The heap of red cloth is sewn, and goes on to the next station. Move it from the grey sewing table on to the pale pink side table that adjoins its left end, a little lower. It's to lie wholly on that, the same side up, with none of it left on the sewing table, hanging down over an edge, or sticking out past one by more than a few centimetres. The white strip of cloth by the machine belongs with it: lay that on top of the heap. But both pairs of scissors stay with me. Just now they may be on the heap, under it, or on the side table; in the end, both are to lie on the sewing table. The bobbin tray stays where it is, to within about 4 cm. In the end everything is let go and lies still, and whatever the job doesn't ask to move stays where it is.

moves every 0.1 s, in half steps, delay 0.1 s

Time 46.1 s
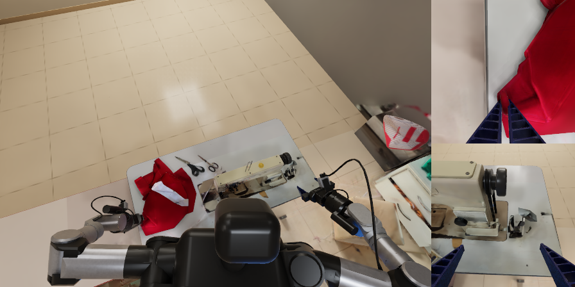C561 R620762335466559573591500542104e641676231 L407812292513597518588480544010e396684250

hold
L477486488493504509491
L452472476488508521491
L456472480488508519491
L458488476489508515491
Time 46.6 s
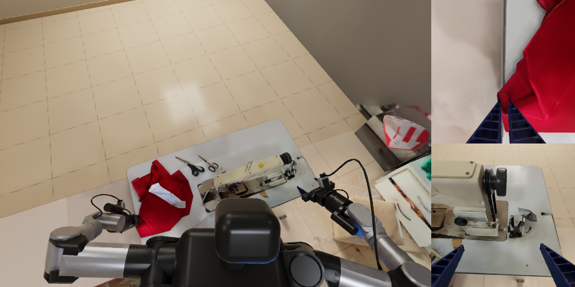C561 R620762335466559573591500542104e641676231 L401808289505599513590490542010e396680252

L444498471489508517491
L433500466488506519491
L432500468488506519491
L432502468488506519491
L434504468489506517491
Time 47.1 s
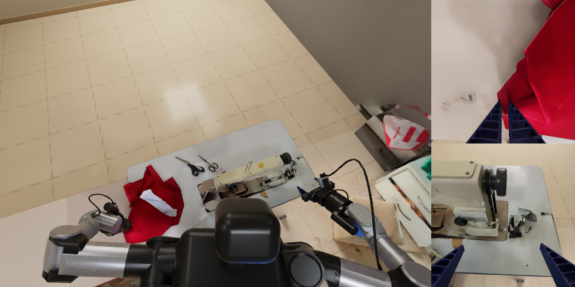C561 R620762335466559573591500542104e641676231 L386808281489599503593509536010e396679252

L456502478493504511491
L456502478493506513491
L442504471489506517491
L435504466487506517491
L456502480493504511491
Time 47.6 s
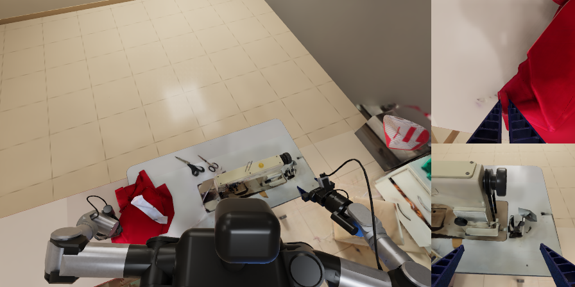C561 R620762335466559573591500542104e641676231 L371809274475597495592525529010e396682251

L456502478493504511491
L442506471491506515491
L433506466488506519491
L458504478493504513491
L458504480493502509491
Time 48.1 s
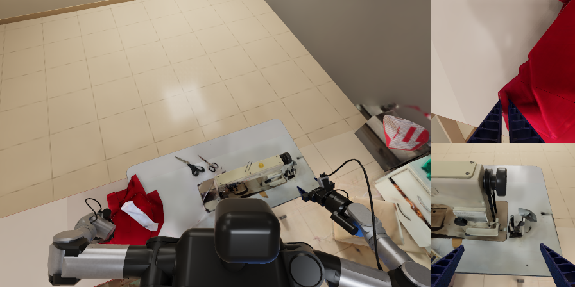C561 R620762335466559573591500542104e641676231 L358810267462592489589539521010e395687250

L444508473493504509491
L432508468493504513491
L456506478495502510491e499524484
L458506478495502508491e501526484
L442508473493504509491
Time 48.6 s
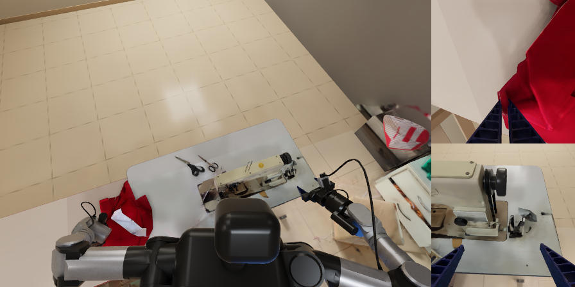C561 R620762335466559573591500542104e641676231 L345812262454588485586548516010e395693247

L433510466493504511491
L456506480495502508491
L456506480495502508491
L442510477495504512491
L436510469493504511491
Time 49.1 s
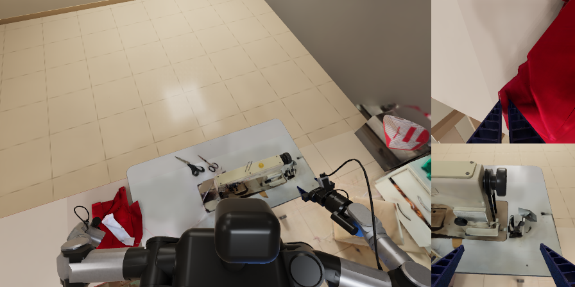C561 R620762335466559573591500542104e641676231 L332815255447583483583555510010e396702246

L456506480495502508491
L463504485497500508491
L465506487498502506491
L467504485498502506491
L471502490498502506491
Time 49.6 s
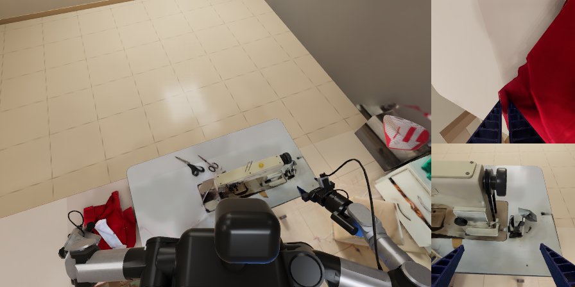C561 R620762335466559573591500542104e641676231 L321817249441578481579561506010e398711246

L477502492
L480500494498500504491
L484498495
L488500497
L486500497500502502491
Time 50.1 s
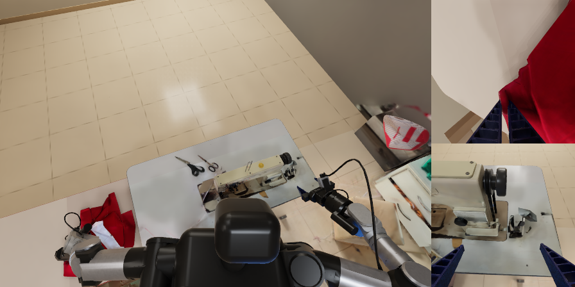C561 R620762335466559573591500542104e641676231 L316818247439576480577563504010e400716247

L488500497500502504491
L488500497
L492500499
L496498502
hold
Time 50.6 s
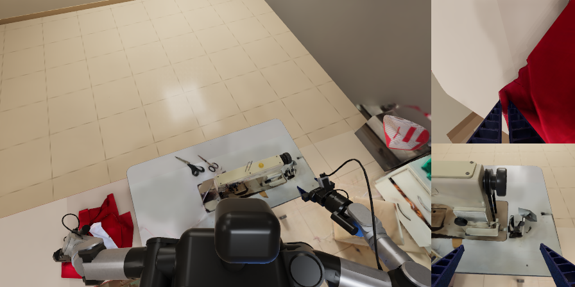C561 R620762335466559573591500542104e641676231 L314818246437575480576564503010e401719247

hold
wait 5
L500500502500500500526
L500500502500500500526
L498500500498500500518
hold
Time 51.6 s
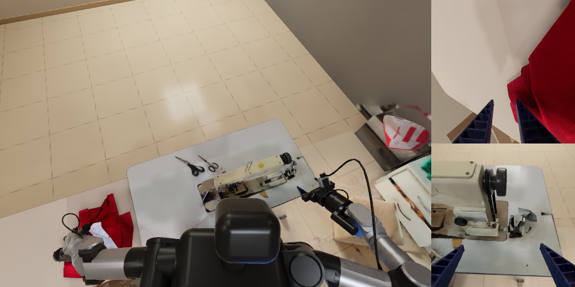C561 R620762335466559573591500542104e641676231 L314818246437575480576564503033e401719248

hold
hold
hold
L512454501500500500526
L520406506500500500526
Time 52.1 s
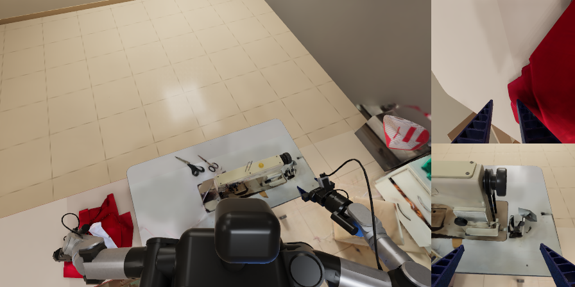C561 R620762335466559573591500542104e641676231 L314817247437575480576565504041e401716248

L524386506496504500539
L533400509498504498527
L520446504498502498513
L508488501
L506504499
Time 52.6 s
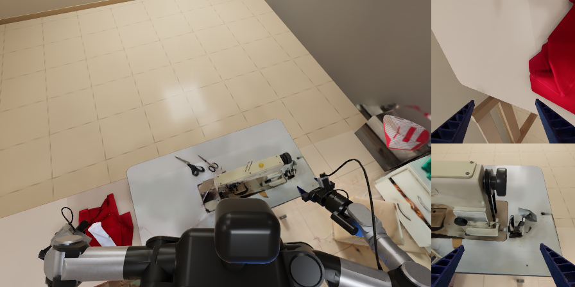C561 R620762335466559573591500542104e641676231 L318795248437574480576565503085e395688247

hold
hold
hold
hold
hold
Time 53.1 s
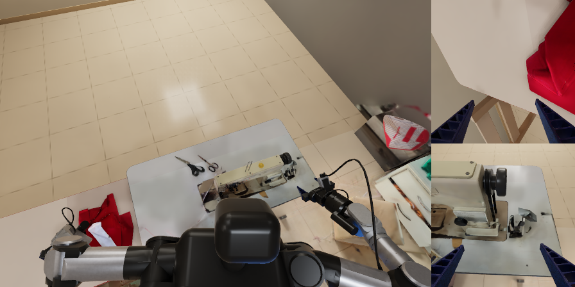C561 R620762335466559573591500542104e641676231 L318795248437575479576565503085e395688246

hold
hold
hold
hold
hold
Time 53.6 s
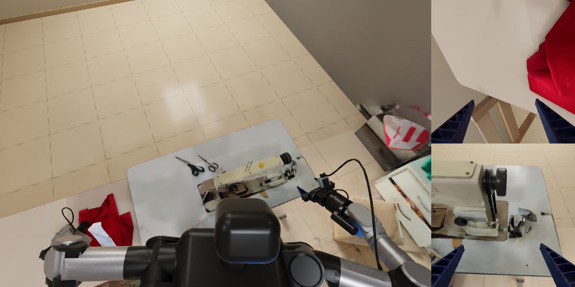C561 R620762335466559573591500542104e641676231 L318795248437575479576565503085e395688246

hold
hold
hold
hold
hold
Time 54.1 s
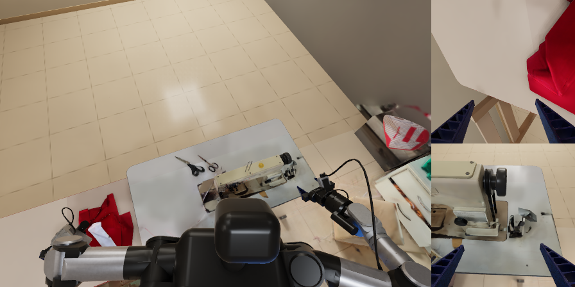C561 R620762335466559573591500542104e641676231 L318795248437575479576565503085e395688246

done
